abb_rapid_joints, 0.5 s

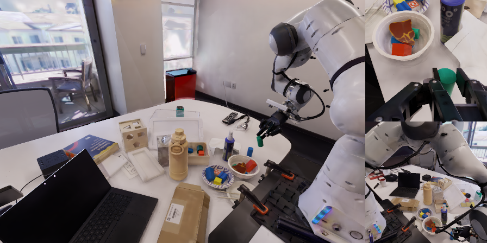R joints -25 54 -37 -106 64 97 14, 353 -332 147, 27 68 -68, 91 -41 -5, 28. Camera 44 530 667, 65 -60 -48, -67 -74 1
MoveAbsJ [-25.4,53.6,-37.1,-106.5,63.7,96.7,14.0], vmax, fine, tool0;
g_MoveTo 27.9;

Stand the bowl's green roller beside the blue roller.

MoveAbsJ [-44.1,77.2,-27.2,-69.7,59.8,75.5,13.5], vmax, fine, tool0;
g_MoveTo 0.0;
